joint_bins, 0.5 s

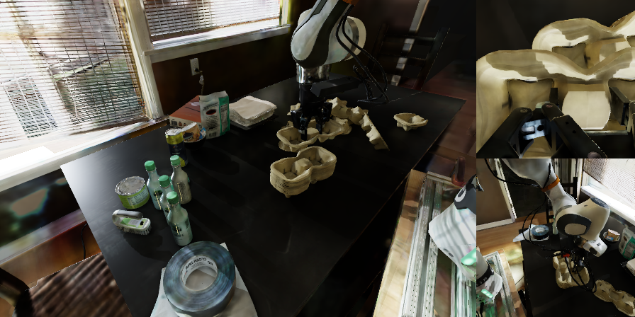R joints -10 12 -11 -140 5 140 5, 410 -152 153, -17 8 -98, 48 88 -1, 55. Camera 199 506 540, 50 -64 -58, -80 -59 -4

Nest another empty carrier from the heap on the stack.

136 134 139 123 132 136 126 43
